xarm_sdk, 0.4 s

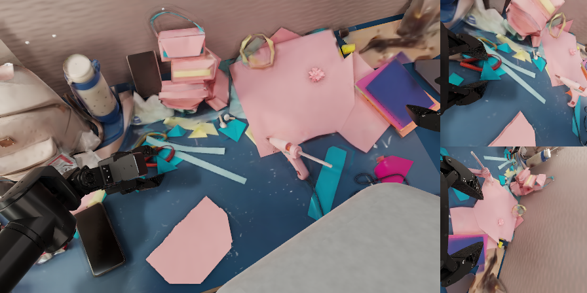R 377 -447 234, 75 30 -59, 38 -93 0, 92. L 468 122 17, 23 -62 -75, -95 1 -30, 48. Camera 151 58 873, 34 -11 -93, -31 -95 0
right.set_servo_cartesian([376.5, -447.1, 233.9, 179.7, -54.2, 22.3])
right.set_gripper_position(850)
left.set_servo_cartesian([468.0, 122.3, 17.2, -158.4, -36.2, -103.5])
left.set_gripper_position(441)

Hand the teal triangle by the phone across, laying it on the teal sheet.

left.set_servo_cartesian([466.6, 124.0, 15.9, -158.6, -36.0, -103.4])
left.set_gripper_position(389)
